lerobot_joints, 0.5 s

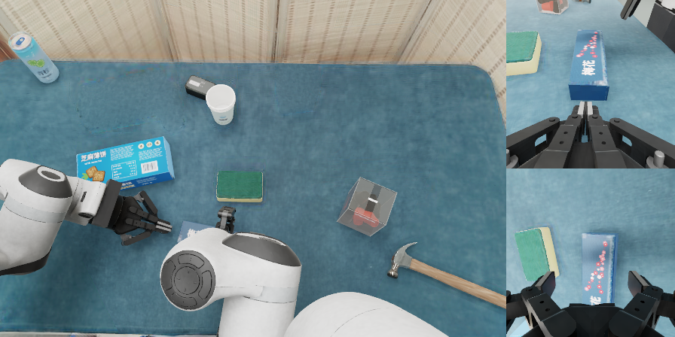R joints 13 6 22 -147 -51 160 135, 392 35 99, 33 -5 -94, -93 13 -33, 85. L joints 33 30 -20 -132 -49 122 109, 432 186 32, -12 -81 -57, -99 15 -1, 1. Camera 245 -27 865, 38 2 -93, 4 -100 0
{"right_j1.pos": 13.3, "right_j2.pos": 6.4, "right_j3.pos": 22.3, "right_j4.pos": -146.7, "right_j5.pos": -50.6, "right_j6.pos": 159.6, "right_j7.pos": 135.0, "right_grip.pos": 100, "left_j1.pos": 33.3, "left_j2.pos": 30.0, "left_j3.pos": -19.5, "left_j4.pos": -131.9, "left_j5.pos": -49.3, "left_j6.pos": 122.2, "left_j7.pos": 109.4, "left_grip.pos": 2}

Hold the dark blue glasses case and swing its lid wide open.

{"right_j1.pos": 14.4, "right_j2.pos": 7.4, "right_j3.pos": 21.7, "right_j4.pos": -146.5, "right_j5.pos": -50.9, "right_j6.pos": 159.6, "right_j7.pos": 136.4, "right_grip.pos": 100, "left_j1.pos": 33.3, "left_j2.pos": 29.8, "left_j3.pos": -19.5, "left_j4.pos": -132.0, "left_j5.pos": -49.3, "left_j6.pos": 122.2, "left_j7.pos": 109.4, "left_grip.pos": 0}
